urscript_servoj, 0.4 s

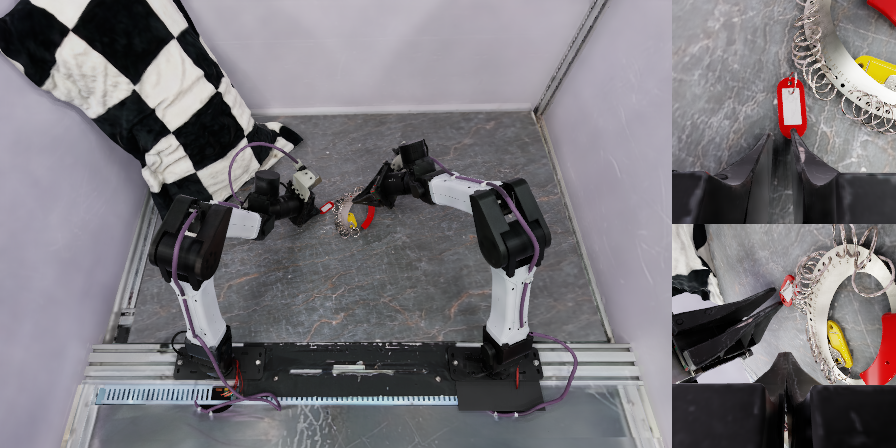R joints 22 117 72 -2 -35 59, 397 -11 67, 31 75 -59, -24 -54 -81, 0. L joints -16 110 47 27 31 17, 397 103 19, 52 -70 -49, -79 -62 5, 13. Camera -167 14 956, 48 3 -88, 1 -100 -3
servoj([0.3763, 2.0475, 1.2628, -0.0327, -0.6047, 1.0355]) # right
rq_move(255) # right
servoj([-0.2872, 1.9115, 0.8202, 0.4752, 0.5457, 0.3027]) # left
rq_move(218) # left

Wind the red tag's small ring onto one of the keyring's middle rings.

servoj([-0.2944, 1.9331, 0.8329, 0.5850, 0.6168, 0.3055]) # left
rq_move(217) # left
